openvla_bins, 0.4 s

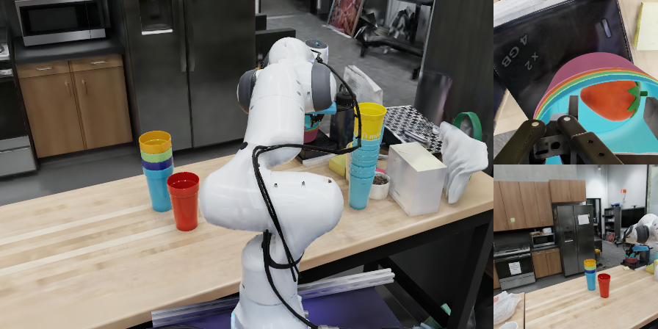R 193 -131 1718, -4 68 73, -100 1 -6, 60. Camera 867, -1 -86 -51

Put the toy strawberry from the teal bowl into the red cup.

128 129 127 127 129 128 171
